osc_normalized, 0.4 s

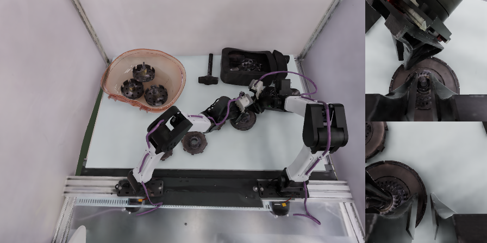R 396 -203 51, 40 72 -57, 87 -49 -1, 20. L 345 -177 79, 39 -88 -28, -91 -41 0, 18. Camera -156 64 950, 46 6 -88, 2 -100 -6

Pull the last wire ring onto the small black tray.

[-0.012, -0.003, 0.006, 0.011, 0.003, 0.001, 1.00, 0.001, -0.005, 0.001, 0.000, 0.000, 0.000, 1.00]
